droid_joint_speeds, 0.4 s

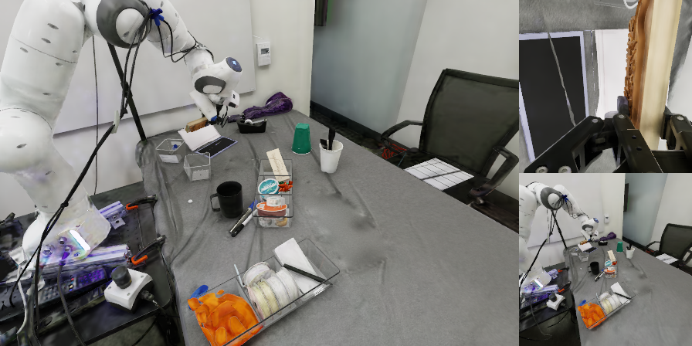R joints 2 36 29 -106 32 134 -21, 506 409 146, -28 56 -78, -27 73 63, 25. Camera 247 -725 626, 34 75 -57, 89 -45 -6

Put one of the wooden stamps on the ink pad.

[0.00, 0.04, 0.02, 0.04, -0.01, -0.03, -0.02, 1.00]
